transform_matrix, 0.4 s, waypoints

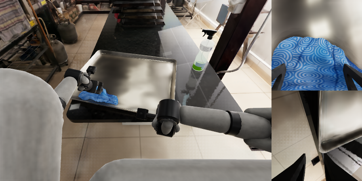R 404 -59 87, 52 -12 -85, 83 -19 53, 28. L 637 309 46, 54 -12 -83, -22 -98 0, 89. Base. Camera 65 60 608, 70 0 -71, 1 -100 0
right matrix: 0.219 0.825 0.520 0.404 0.976 -0.186 -0.117 -0.059 0.000 0.533 -0.846 0.087; gripper: 0.028
left matrix: 0.809 -0.221 0.544 0.637 -0.185 -0.975 -0.121 0.309 0.557 -0.002 -0.830 0.046; gripper: 0.089
base: 0.000 0.000 0.000

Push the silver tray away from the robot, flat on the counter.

right matrix: 0.219 0.825 0.521 0.404 0.976 -0.185 -0.117 -0.059 0.000 0.534 -0.845 0.087; gripper: 0.027
left matrix: 0.809 -0.227 0.543 0.639 -0.188 -0.974 -0.128 0.308 0.558 0.002 -0.830 0.039
base: 0.000 0.000 0.001
